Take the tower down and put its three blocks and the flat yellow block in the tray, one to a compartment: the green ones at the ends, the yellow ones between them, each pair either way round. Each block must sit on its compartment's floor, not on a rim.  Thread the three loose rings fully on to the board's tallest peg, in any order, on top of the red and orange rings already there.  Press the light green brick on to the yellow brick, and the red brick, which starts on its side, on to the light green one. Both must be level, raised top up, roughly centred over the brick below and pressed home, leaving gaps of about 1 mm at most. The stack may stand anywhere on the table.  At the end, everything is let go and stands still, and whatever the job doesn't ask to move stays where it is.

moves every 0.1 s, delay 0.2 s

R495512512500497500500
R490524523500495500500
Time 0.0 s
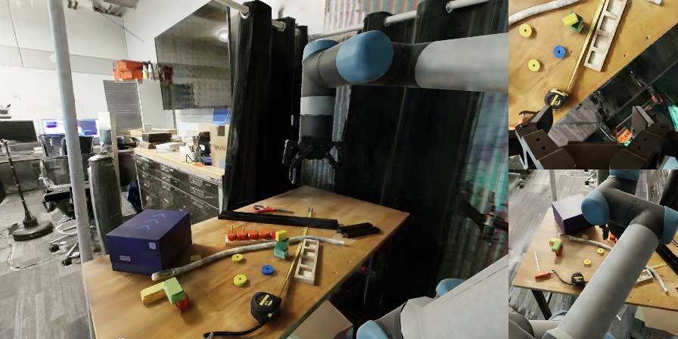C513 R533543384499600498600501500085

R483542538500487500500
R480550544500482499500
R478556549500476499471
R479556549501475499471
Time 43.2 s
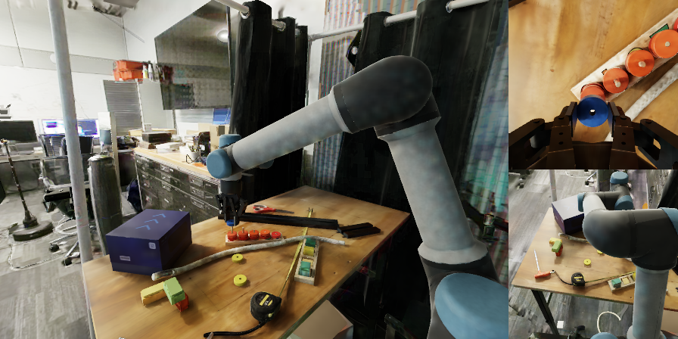C513 R477595441499600500583501444033

R501507500
R501507500
R501507500
R501506500
R501506500
R501505499
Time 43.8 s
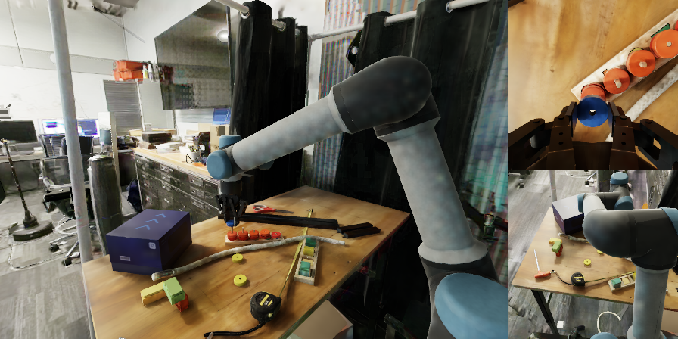C513 R477596441499600500583501444033

R501504500
R500503500
hold
R499502500
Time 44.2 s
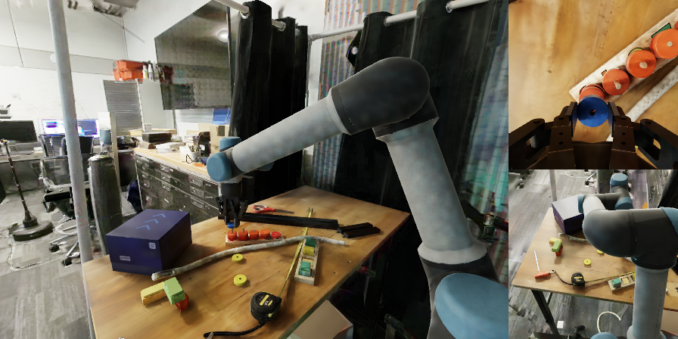C513 R478598441499600500583501444033

R500503500
R500503500
R500503499
R499503500
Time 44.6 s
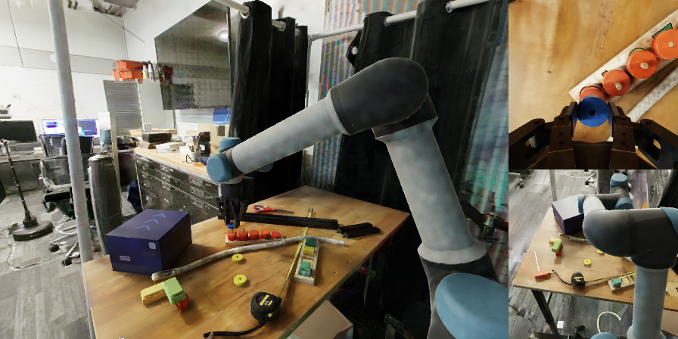C513 R478598441499600500583501444033

R500503500
R500503500
R500503500
R499503500
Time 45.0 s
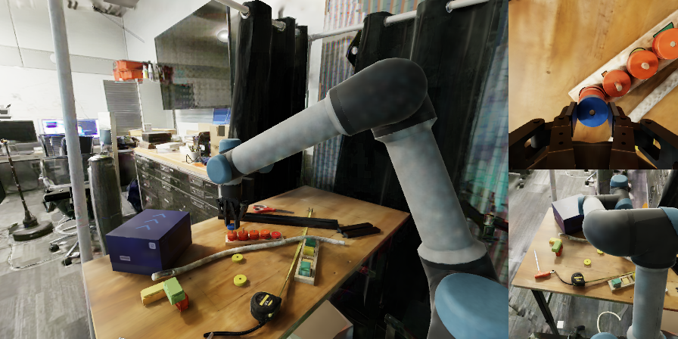C513 R478599441499600500583501444033

R499503500
R500503500
R500503500
R500503499
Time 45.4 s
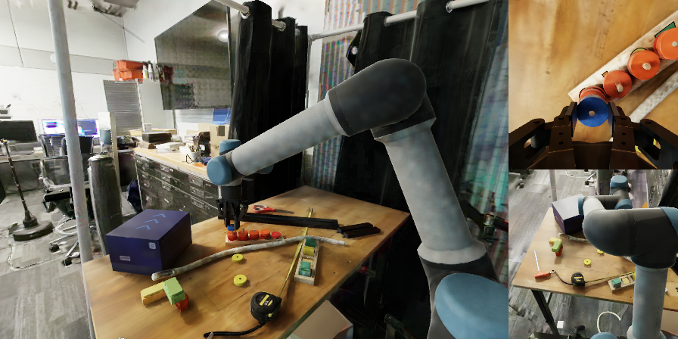C513 R478600441499600500583501444033

R500503500
R500504500
R500504500
R500504499
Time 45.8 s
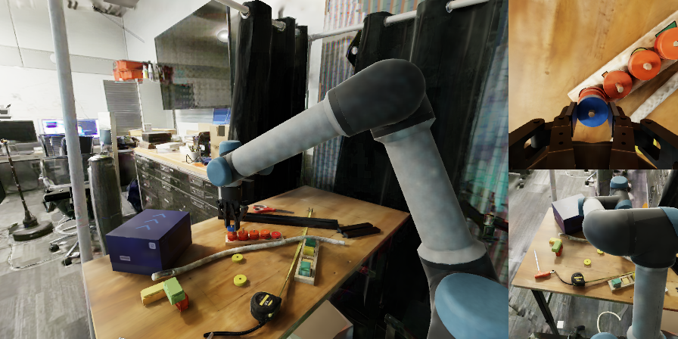C513 R478601441499600500583501444033

R500503499
R500503500
R500503500
R500504500
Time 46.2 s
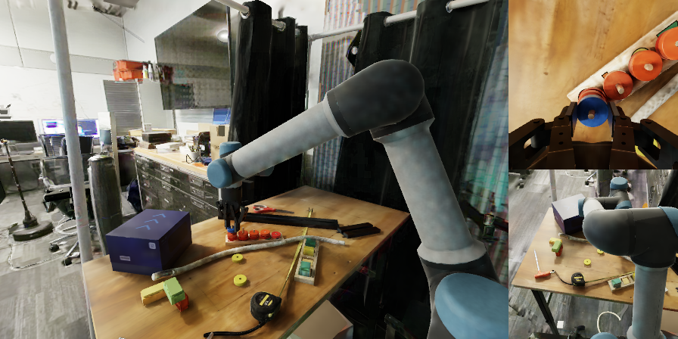C513 R478602441499600500583501444033

R500504499
R500504500
R500503500
R499503500
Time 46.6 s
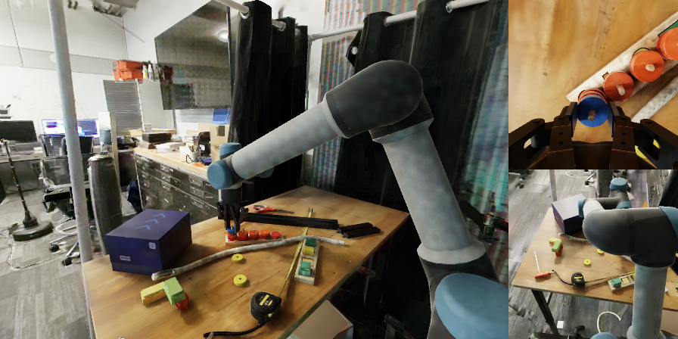C513 R478603441499600500583501444033

R499503499
R500503499
R500502500
hold
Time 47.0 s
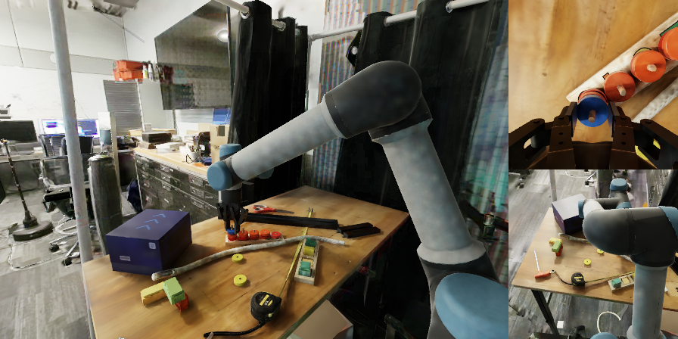C513 R478604441499600500583501444033

hold
hold
hold
R499496500500500500514
R499493500500500500514
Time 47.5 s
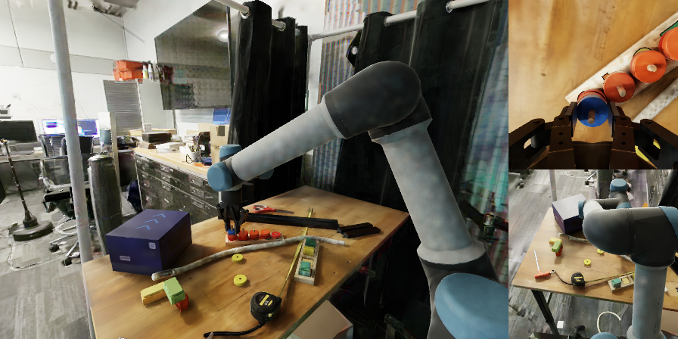C513 R478604441499600500583501444033

R501486495500497500514
R502479490500495500510
R506482471500481500500
R510490455501470500500
